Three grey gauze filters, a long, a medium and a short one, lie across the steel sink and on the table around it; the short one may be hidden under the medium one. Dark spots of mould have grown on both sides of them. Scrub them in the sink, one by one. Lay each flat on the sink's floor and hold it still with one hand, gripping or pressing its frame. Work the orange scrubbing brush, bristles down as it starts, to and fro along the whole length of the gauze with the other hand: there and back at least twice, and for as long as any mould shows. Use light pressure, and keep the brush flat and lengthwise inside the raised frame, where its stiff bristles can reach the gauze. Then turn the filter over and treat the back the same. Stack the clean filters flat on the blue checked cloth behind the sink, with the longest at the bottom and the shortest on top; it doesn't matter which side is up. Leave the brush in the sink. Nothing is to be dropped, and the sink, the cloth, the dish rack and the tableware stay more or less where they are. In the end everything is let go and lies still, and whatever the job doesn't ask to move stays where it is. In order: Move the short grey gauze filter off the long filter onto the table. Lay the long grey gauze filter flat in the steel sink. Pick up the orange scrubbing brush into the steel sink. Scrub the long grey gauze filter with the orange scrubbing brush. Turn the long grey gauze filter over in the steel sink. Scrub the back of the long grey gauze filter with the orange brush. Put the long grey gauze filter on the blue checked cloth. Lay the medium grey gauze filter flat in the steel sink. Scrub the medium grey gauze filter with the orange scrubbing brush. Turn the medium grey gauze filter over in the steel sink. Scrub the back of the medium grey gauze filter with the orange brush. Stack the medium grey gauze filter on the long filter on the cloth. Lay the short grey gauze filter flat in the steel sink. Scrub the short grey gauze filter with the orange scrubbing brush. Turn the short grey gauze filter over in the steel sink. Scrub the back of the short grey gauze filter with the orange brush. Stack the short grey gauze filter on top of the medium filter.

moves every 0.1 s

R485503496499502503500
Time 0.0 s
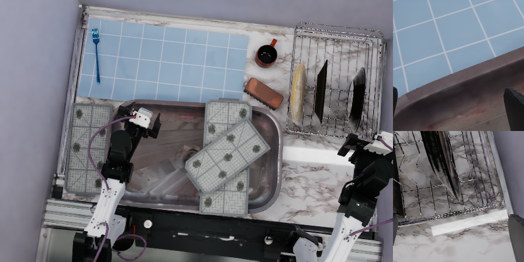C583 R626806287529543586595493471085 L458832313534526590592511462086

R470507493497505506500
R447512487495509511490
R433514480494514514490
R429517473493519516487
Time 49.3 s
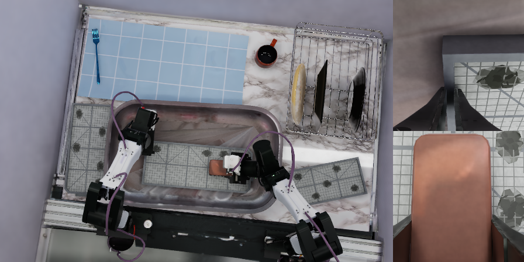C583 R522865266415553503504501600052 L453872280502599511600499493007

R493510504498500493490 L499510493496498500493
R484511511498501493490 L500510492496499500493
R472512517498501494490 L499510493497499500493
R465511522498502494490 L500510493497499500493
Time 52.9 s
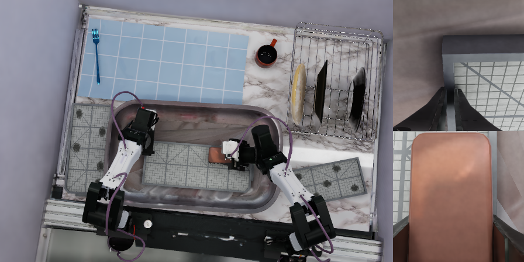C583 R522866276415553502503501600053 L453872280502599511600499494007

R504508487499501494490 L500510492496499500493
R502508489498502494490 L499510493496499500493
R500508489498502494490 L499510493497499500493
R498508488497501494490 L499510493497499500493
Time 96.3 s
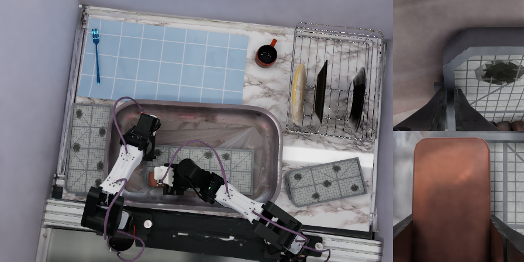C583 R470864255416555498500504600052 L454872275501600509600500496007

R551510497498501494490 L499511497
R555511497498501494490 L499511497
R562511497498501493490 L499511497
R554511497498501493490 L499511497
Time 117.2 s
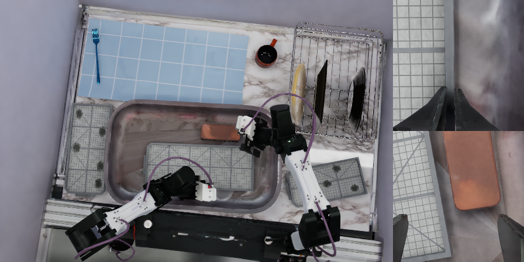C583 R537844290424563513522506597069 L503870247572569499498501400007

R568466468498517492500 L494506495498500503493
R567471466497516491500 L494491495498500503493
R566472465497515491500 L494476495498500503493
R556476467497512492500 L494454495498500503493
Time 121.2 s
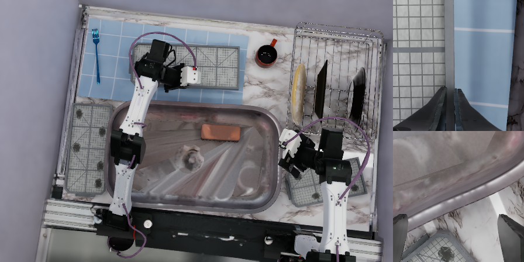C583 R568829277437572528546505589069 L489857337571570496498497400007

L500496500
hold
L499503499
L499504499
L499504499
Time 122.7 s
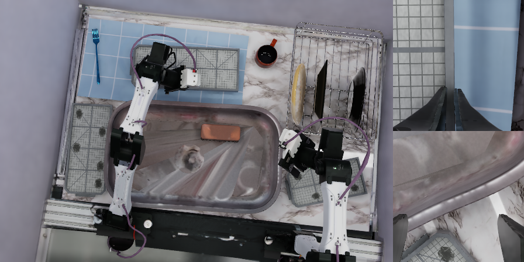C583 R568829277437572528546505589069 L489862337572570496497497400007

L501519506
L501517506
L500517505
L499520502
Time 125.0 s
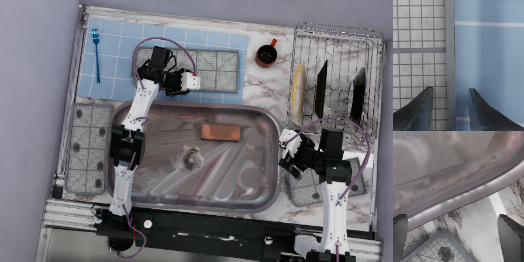C583 R568829277437572528546505589069 L490870338572569498497500400028

L499492499
L499490499
L498486499
L498483498
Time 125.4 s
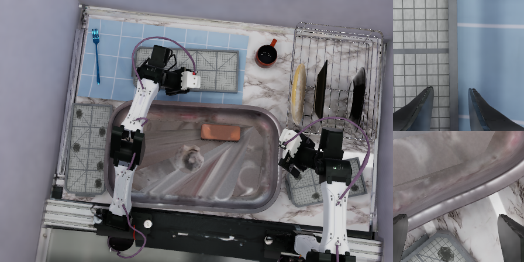C583 R568829277437572528546505589069 L490868338572569498497501400028

L496471497501497502500
L493461496504495502500
L488444494509492502500
L485426498515489502500
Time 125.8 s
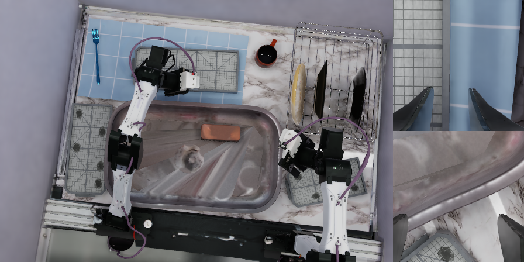C583 R568829277437572528546505589069 L488860336572570502500503400028

L479424497515485503500
L473431496513481505500
L459454486502474507500
L446473478494468510500
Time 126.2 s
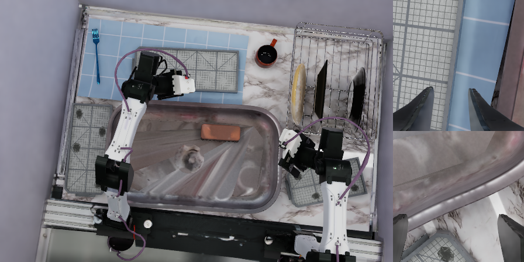C583 R568829277437572528546505589069 L482838331568570521515515402028

L435489470486463511500
L430496465482461512500
L429500460479459512500
L429503455476459512500
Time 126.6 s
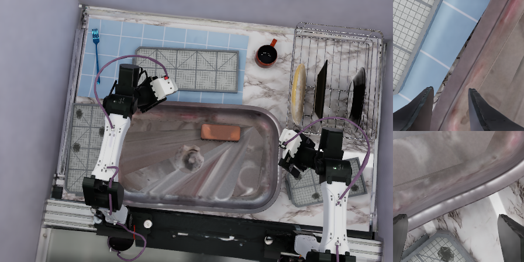C583 R568829277437572528546505589069 L463835321553579532547504412028

L429504451475459512500
L430505448474459511500
L430504445473459511496
L430504443473459511500
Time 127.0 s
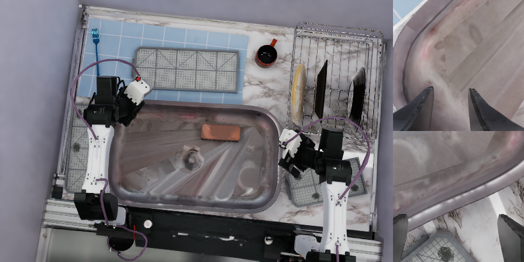C583 R568829277437572528546505589069 L443835308534589531577492436027

L431503442473460512500
L432503440472461512500
L436504441473463511500
L439505442473464510500
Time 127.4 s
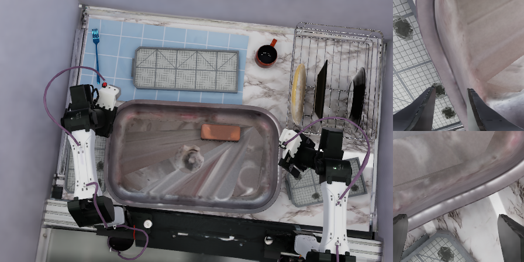C583 R568829277437572528546505589069 L423836294518596520595488472025

L453512449477472507500
L465519456481479504500
L481531466485488500500
L490538475490493497500
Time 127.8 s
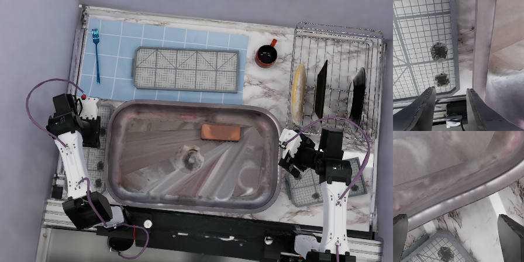C583 R568829277437572528546505589069 L414843282515599507599486494025

L494536487495497497500
L497532496499498497500
L498526503501500497500
L500526504501500497500
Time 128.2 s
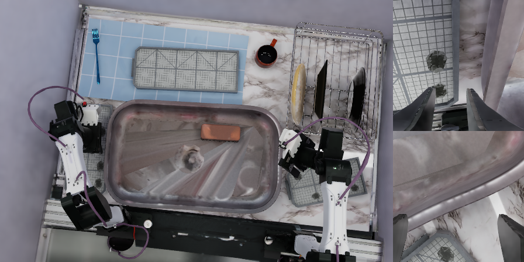C583 R568829277437572528546505589069 L414853279518598505598482497025

L499519503
L498513502
L498507501
L498505499497501499500
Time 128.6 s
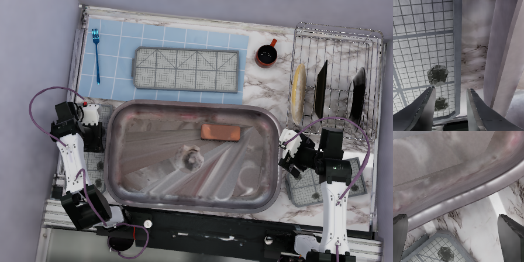C583 R568829277437572528546505589069 L414856280518598507598482497025

L498504497496501499500
L499504496496501499500
L499503496496501499500
L499500497
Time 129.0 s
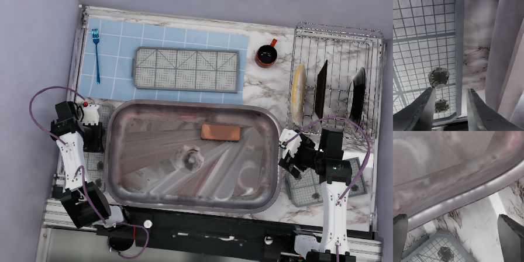C583 R568829277437572528546505589069 L413857280519598505598481497025

L499498498
L499498499
L499497500
L499497501
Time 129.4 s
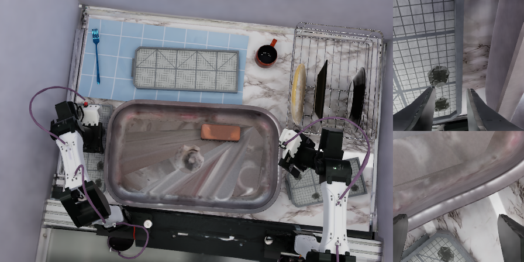C583 R568829277437572528546505589069 L413858280520598504598480497025

L499498501
hold
hold
hold
L501508499500500496494
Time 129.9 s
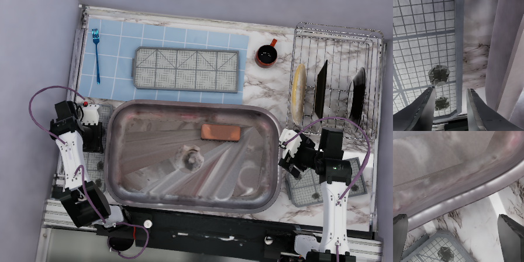C583 R568829277437572528546505589069 L413857280520598504598480497025

L503516498500499492494
L505523498500499488492
L509528497500500487500
L513528499501501489500
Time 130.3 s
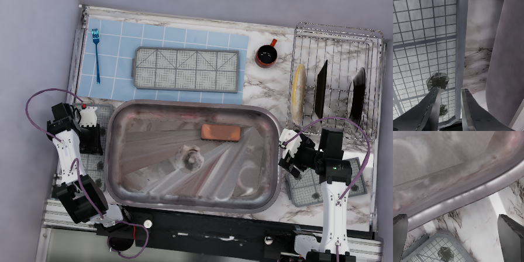C583 R568829277437572528546505589069 L413862278528596502596472499017

L513524501502501493500
L511517503503501495500
L510515503503501497500
L509514503503501498500
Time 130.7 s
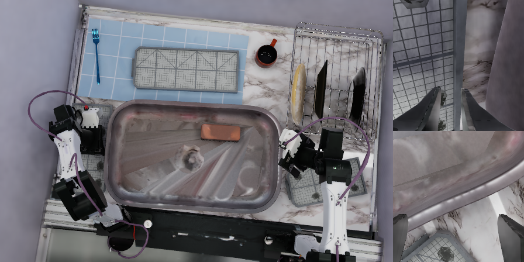C583 R568829277437572528546505589069 L415867278531595503595469499017

L510515501
L509513501
L509513501
L509513501
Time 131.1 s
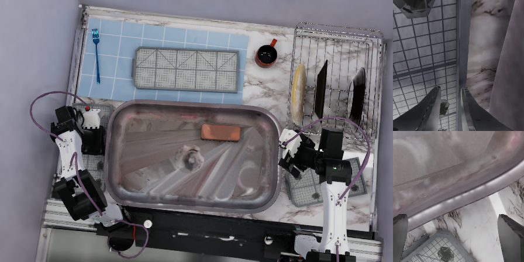C583 R568829277437572528546505589069 L415869279531595504595470498017

L510515500
L510512500
L509510500
L508507501
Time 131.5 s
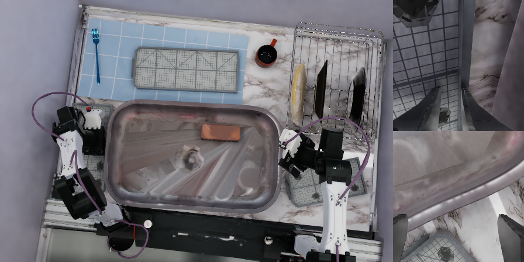C583 R568829277437572528546505589069 L415871278531595503595469498017

L508506501
L508506501
L508506501
L508506501
L507506501
L506506501
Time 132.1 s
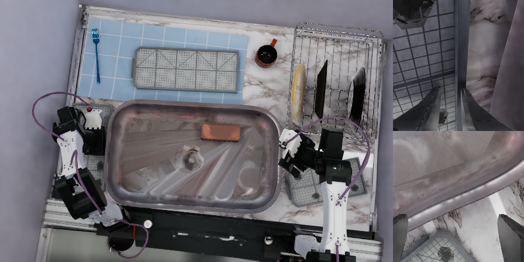C583 R568829277437572528546505589069 L416871278532595503595469498017

L505506501
L505506501
L506502501500499497500
L506498501500499496500
L508496501500500497500
L508495500
L506495500
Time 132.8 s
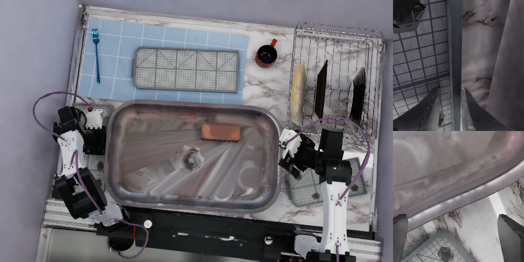C583 R568829277437572528546505589069 L417871279533594504594467497017

L505495500
L503497500
L502500500
L502502500
L502504500
L502506499
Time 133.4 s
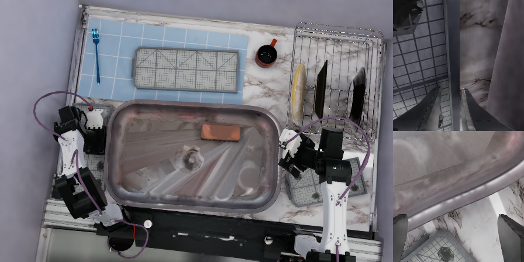C583 R568829277437572528546505589069 L417871279533594504594467497017

L502507498
L502506498
L502506498
L502506498
L502506498
L502506498
L502506498
L502506498
L502506498
L503507498500499499483
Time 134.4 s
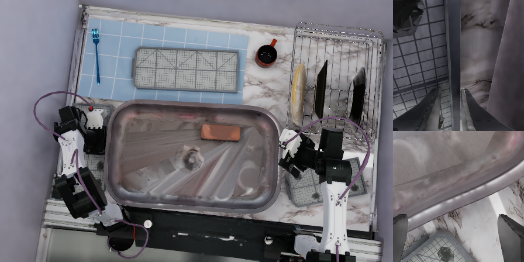C583 R568829277437572528546505589069 L417871279533594504594467497013

L503507498500499500483
L503507498500499501490
L502508498499499503492
L502508498499499504492
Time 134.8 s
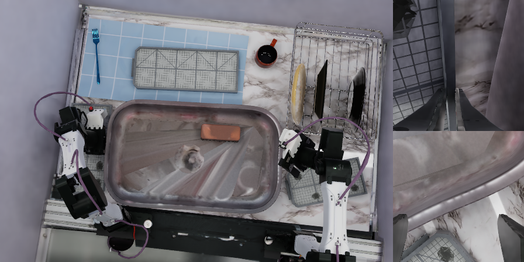C583 R568829277437572528546505589069 L418872279533594505594467497008

L501508498499499505492
L500507498499500505492
L499507498499500505492
L499501498499500504492
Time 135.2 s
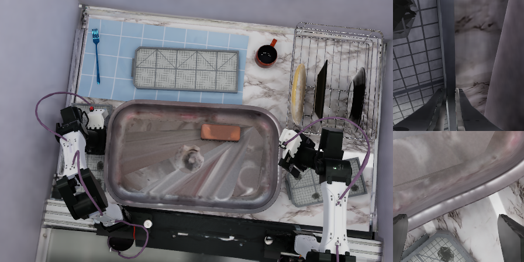C583 R568829277437572528546505589069 L418872279532595505595468498008

L498496499499500504492
L497490499499501505492
L497483499500501506492
L496477500500501507492
L495471501500501508492
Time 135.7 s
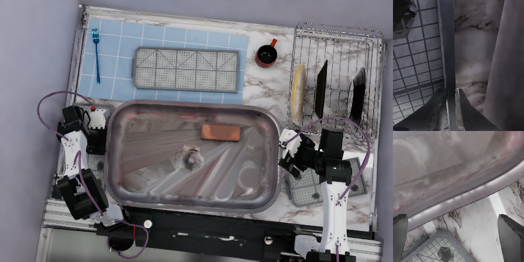C583 R568829277437572528546505589069 L418871279530595503595470496008

L493466502501500508492
L492463502501500508492
L494470499501500507492
L495477497500500506492
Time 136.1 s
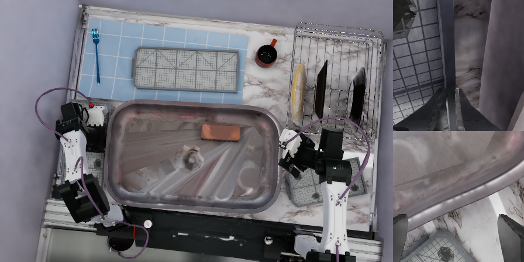C583 R568829277437572528546505589069 L417865281527596505596473495008

L496483496500500505492
L496486497500499504492
L496486499500499504492
L496486499501499504492
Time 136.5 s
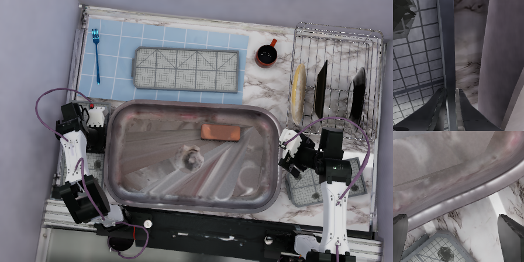C583 R568829277437572528546505589069 L417864279526597503597474496008

L496487500501499504492
L497491501501500503492
L498496500
hold
